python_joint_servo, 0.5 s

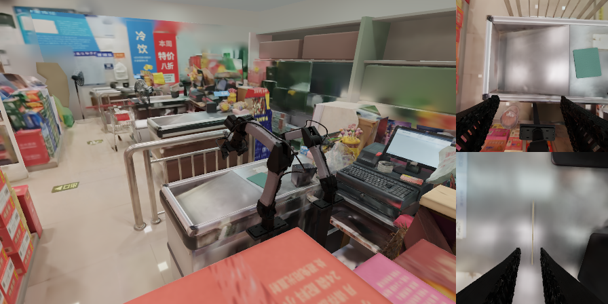R joints -3 127 102 -61 22 83, 435 -315 76, 3 -38 -93, -100 -5 -1, 33. L joints 12 78 99 -83 5 10, 281 277 331, 47 0 -89, 1 -100 0, 94. Camera -743 891 836, 80 -47 -37, -50 -87 0
right.servo_j([-0.050, 2.220, 1.779, -1.071, 0.379, 1.448])
right.gripper.move(0.033)
left.servo_j([0.213, 1.357, 1.721, -1.452, 0.096, 0.174])
left.gripper.move(0.094)

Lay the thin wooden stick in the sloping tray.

right.servo_j([-0.066, 2.240, 1.658, -0.922, 0.375, 1.434])
